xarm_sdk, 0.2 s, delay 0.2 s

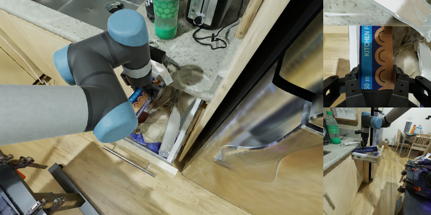R 661 -108 117, 6 4 -100, 21 -98 -2, 49. Camera 457 -361 640, 34 29 -89, 64 -77 0
arm.set_servo_cartesian([661.1, -107.9, 116.9, -178.6, -4.0, 11.9])
arm.set_gripper_position(485)

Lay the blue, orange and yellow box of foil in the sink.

arm.set_servo_cartesian([634.4, -114.1, 126.7, -179.2, -1.4, 12.0])
arm.set_gripper_position(94)
